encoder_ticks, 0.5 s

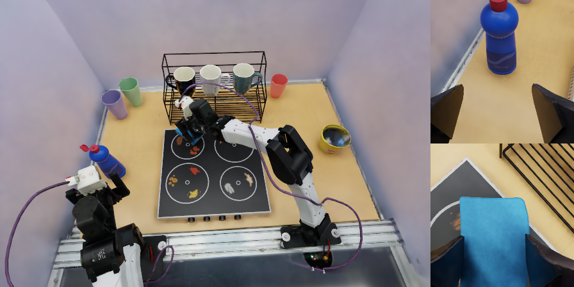R joints 43 125 97 -7 -1 -2, 425 110 98, 56 58 -59, 72 -69 1, 65. L joints 16 3 29 -40 -5 -1, 166 371 202, 90 37 -23, 38 -93 1, 84. Camera -129 27 879, 52 -2 -85, -7 -100 -2
2541,3474,3153,1963,2032,2024,65,2235,2077,2375,1594,1988,2035,84

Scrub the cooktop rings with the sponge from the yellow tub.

2591,3573,3325,1874,2053,2043,25,2235,2077,2375,1594,1988,2035,85
